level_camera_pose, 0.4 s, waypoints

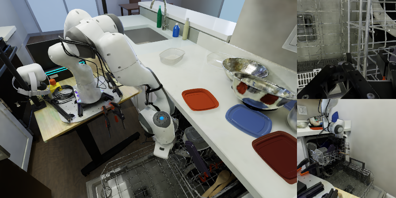R 114 749 386, 19 98 9, 89 -21 40, 46. Camera 517, 0 66 75, 100 0 0
R529687347519598509589479540046

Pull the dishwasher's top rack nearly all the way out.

R528690346519598510589479541045
